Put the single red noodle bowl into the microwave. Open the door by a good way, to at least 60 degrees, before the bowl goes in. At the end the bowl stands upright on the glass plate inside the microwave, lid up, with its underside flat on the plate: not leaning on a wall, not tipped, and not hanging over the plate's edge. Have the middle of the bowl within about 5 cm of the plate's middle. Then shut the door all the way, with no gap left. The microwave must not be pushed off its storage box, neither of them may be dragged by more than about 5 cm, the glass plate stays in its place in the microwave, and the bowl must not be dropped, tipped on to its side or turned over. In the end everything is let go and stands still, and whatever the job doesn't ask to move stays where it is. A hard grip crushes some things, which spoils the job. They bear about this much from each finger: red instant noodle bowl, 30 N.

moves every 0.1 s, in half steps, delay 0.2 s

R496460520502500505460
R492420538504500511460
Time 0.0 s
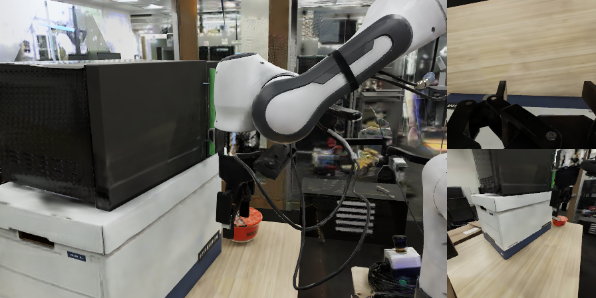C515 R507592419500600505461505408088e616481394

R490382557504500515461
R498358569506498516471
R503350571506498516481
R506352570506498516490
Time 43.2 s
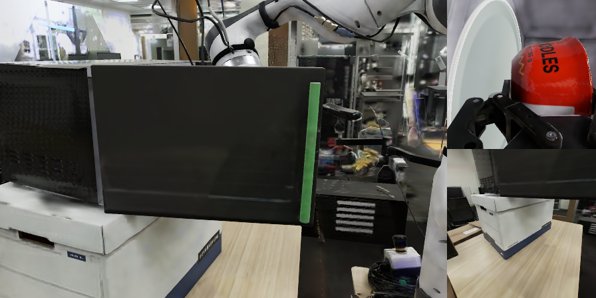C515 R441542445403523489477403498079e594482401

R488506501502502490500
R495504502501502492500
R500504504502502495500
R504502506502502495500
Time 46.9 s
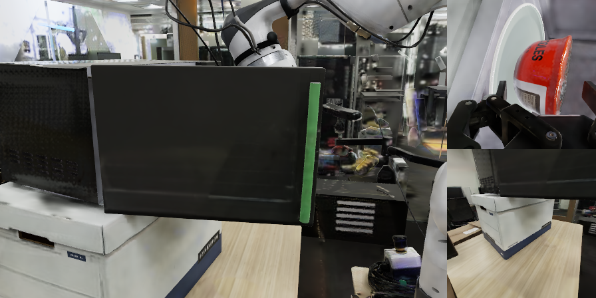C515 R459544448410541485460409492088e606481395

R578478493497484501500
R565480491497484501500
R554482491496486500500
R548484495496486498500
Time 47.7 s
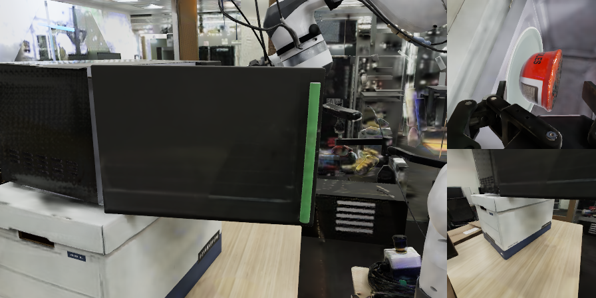C515 R479537448413541473461409487088e620482388

R522490501498494499500
R521490503497494501500
R521488503497494501500
R516492503497494501500
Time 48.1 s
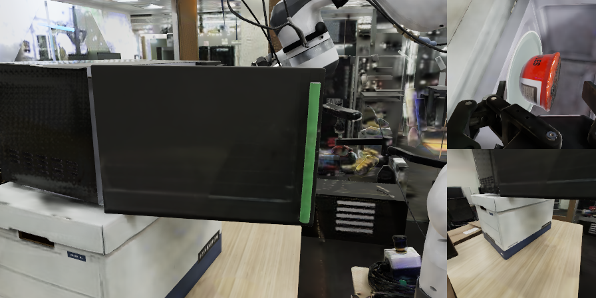C515 R482536448414541471461409486088e621482387

R510494502
R505496502
R504498502
R504498502
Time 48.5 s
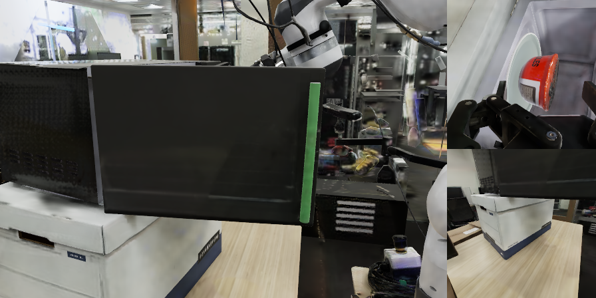C515 R484535448414541469461409485088e622483386

R503498503
hold
hold
R496498500
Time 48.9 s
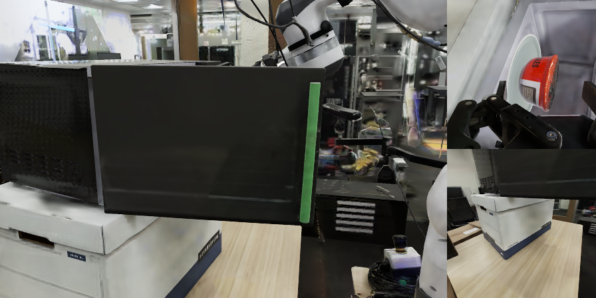C515 R485535448414541468462409486088e623483387

R494500499
R494500499
R494500499
R495500502
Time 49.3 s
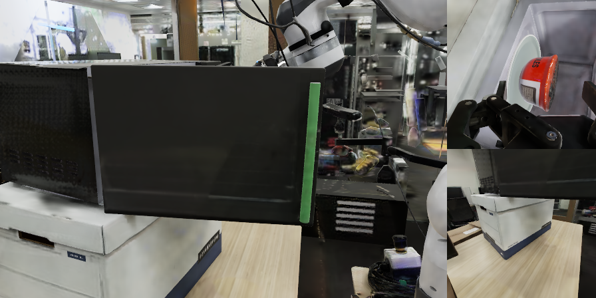C515 R485535448415541468462409486088e623483387

R496500505
R496500505
R496500505
R497500503
hold
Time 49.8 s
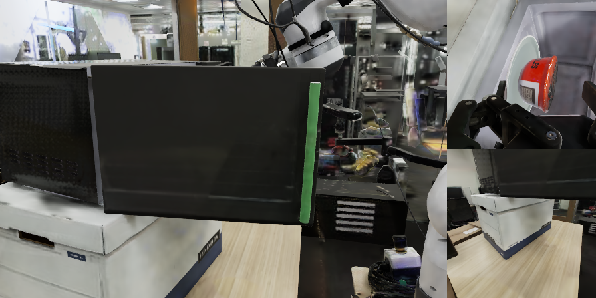C515 R485535448415541468462409486088e623483387

hold
hold
hold
hold
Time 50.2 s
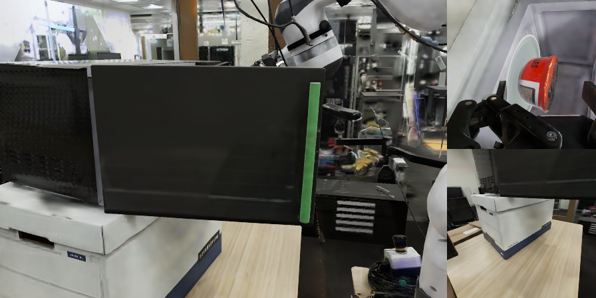C515 R484535448415541468462409486088e622483387

R519488482512500499460
R537476462523500497460
R547466448529500498460
R561458431534500497460
R572460420535500496460
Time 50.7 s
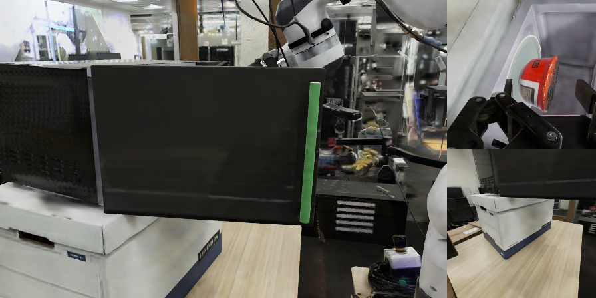C515 R485533447415543469461410480070e625483385

R574468426533502495460
R578470427536504494460
R579474430537504495464
R573480438536504494474
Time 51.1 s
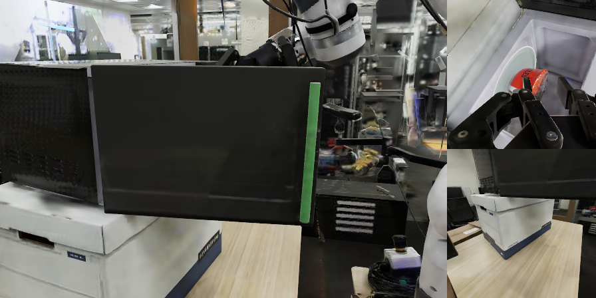C515 R492526437417549474461415465031e635489376

R573476434537506490483
R574472428541508487493
R567466422542512479500
R562462420542516475500
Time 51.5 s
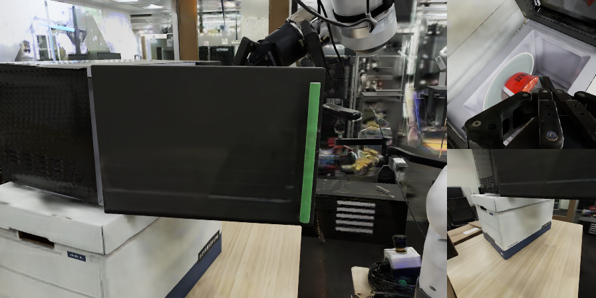C515 R499520429418554482460422452000e644496365

R552460422540522469500
R542456429538524469500
R536454433539526467500
R530454437537526466500
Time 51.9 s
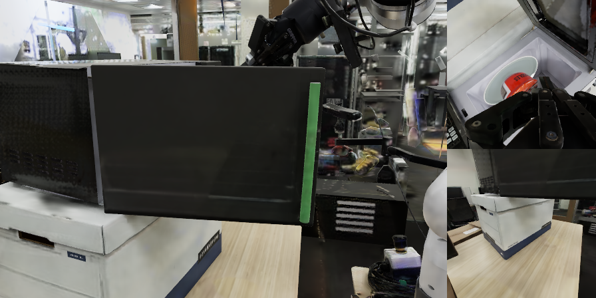C515 R508511415424565500449440438000e650509352

R527452438538526464500
R525450439536526463500
R518468460525520474500
R508486482514514482500
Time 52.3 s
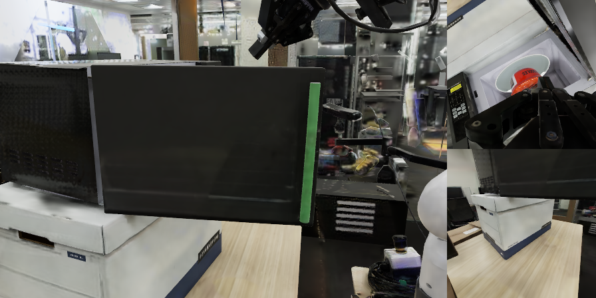C515 R513502404435573521435462434000e647515343

R502504501505508489500
R500514509502506490500
R499518506500504491500
R498516504500504491500
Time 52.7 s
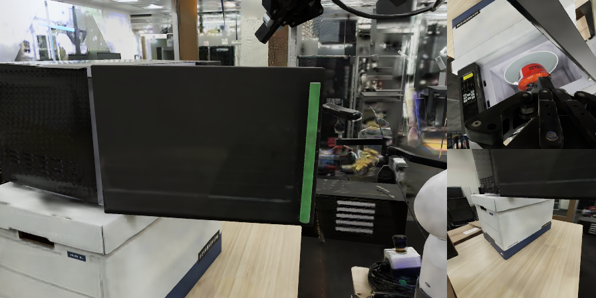C515 R514497399441575531429471435000e643516339

R497512503501504494500
R495508502
R496504500
hold
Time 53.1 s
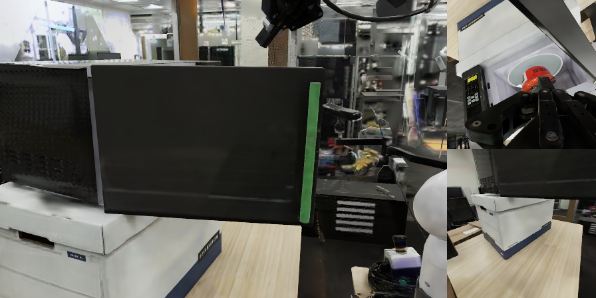C515 R515499400444577532427473437000e642516339

hold
hold
hold
hold
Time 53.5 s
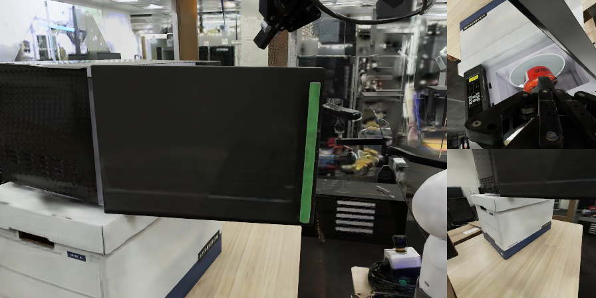C515 R514499400445577533427475437000e640516338

hold
R505498469504502495500
R509494440511506490500
R509490414520508485500
R507492429518508488500
R508498427518508488500
R510506428518510488500
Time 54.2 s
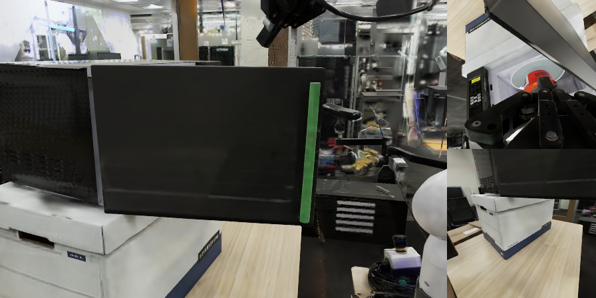C515 R515498393450578537424481437000e640517337

R510510423519512487500
R506526422518512488500
R503540425517510490500
R502544442515508491500
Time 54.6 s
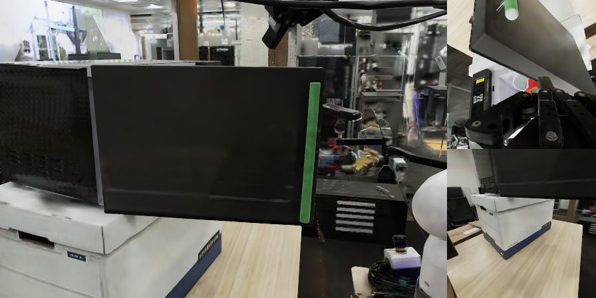C515 R516500380457579544421491439000e639519335

R503560469513506495500
R503572493511506496500
R506570536507502499500
R510564568
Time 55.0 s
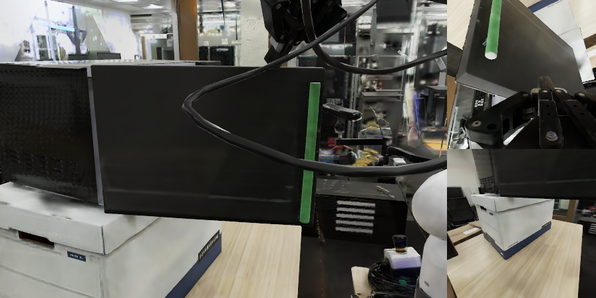C515 R516506370462578550419498441000e639523333

R507546569505496504500
R507528579505490504500
R509514589505488504500
R512506597505486504500
